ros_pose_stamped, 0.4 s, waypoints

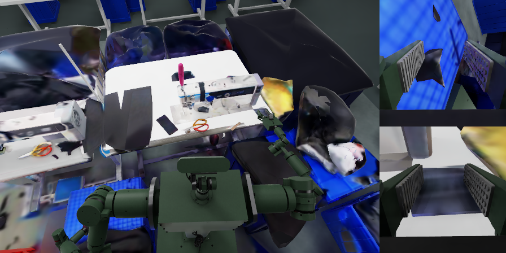R 696 -511 17, 93 8 -37, 9 -100 1, 48. L 128 589 -270, 73 -37 -57, 42 -41 81, 48. Camera -188 42 1182, 55 -1 -83, -3 -100 -1
right_pose: {position: {x: 0.6962, y: -0.5108, z: 0.0173}, orientation: {x: -0.827, y: -0.040, z: -0.561, w: 0.023}}
right_gripper: {position: 0.0483}
left_pose: {position: {x: 0.1284, y: 0.5894, z: -0.2703}, orientation: {x: 0.794, y: 0.396, z: 0.275, w: 0.371}}
left_gripper: {position: 0.0483}

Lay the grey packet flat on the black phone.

right_pose: {position: {x: 0.6962, y: -0.5108, z: 0.0174}, orientation: {x: -0.827, y: -0.040, z: -0.561, w: 0.023}}
right_gripper: {position: 0.0478}
left_pose: {position: {x: 0.1238, y: 0.5934, z: -0.2454}, orientation: {x: 0.794, y: 0.397, z: 0.274, w: 0.370}}
left_gripper: {position: 0.0503}
